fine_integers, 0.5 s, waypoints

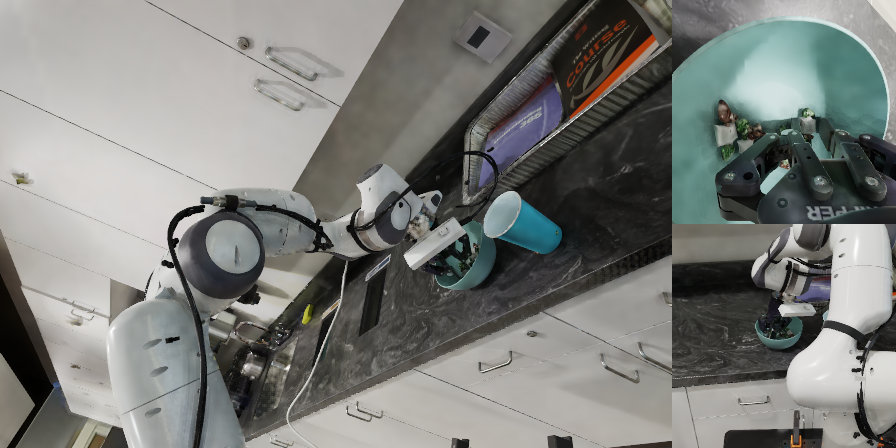R 606 159 21, -14 29 -95, -49 81 32, 28. Camera 73 -539 541, 57 80 -21, 24 -40 -88
60592,15879,2123,8135,-29285,-4927,2846

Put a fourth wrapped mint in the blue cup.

60318,15270,3474,8082,-29242,-4877,41
